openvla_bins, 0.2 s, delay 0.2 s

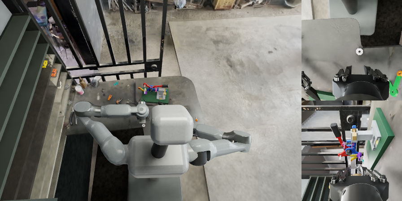R 70 23 1346, -71 -61 35, 1 49 87, 32. L -56 148 1317, 3 31 95, -100 8 0, 40. Camera 1283, 0 -49 -87

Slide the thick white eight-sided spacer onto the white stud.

128 128 128 128 128 128 91 129 133 127 124 128 128 117
